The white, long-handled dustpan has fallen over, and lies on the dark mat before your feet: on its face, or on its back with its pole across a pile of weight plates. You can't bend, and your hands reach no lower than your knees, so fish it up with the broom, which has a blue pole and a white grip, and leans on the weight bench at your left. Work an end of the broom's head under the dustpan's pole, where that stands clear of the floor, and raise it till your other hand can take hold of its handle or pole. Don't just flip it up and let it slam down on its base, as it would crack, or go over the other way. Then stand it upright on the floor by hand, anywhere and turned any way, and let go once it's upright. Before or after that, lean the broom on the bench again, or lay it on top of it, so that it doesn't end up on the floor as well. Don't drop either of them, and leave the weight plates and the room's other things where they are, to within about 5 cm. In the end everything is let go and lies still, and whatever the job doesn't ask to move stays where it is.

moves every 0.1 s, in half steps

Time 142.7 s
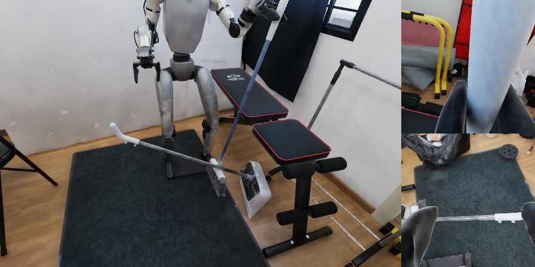C538 R448596454511567426401506490078e439569528 L573534452533516407410476464026e548557520

L508488502493500502490
L508490502
L504490501
L502494501
hold
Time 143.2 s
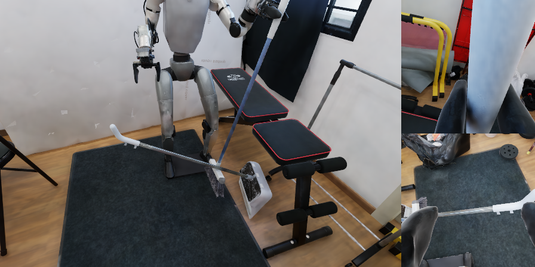C538 R448596454511567426401506490078e439569528 L574532452533514407410474464026e548556520

hold
hold
hold
L506500502
L514496504
L529492506
